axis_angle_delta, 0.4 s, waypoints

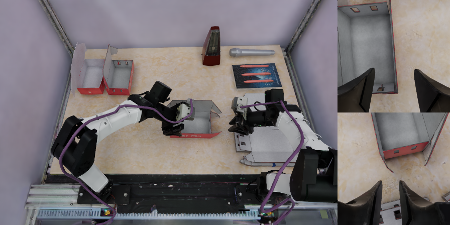R 244 -197 119, 20 82 -54, 97 -24 0, 25. L 241 3 120, -6 -74 -66, -99 10 -3, 57. Camera -165 19 969, 49 3 -87, 0 -100 -4

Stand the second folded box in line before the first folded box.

right position: 0.1 -0.1 0.2; rotation: 0.19 0.43 -0.88 0.5; gripper: 2.6
left position: 0.3 1.5 -1.7; rotation: 0.85 0.20 0.48 10.4; gripper: 5.7
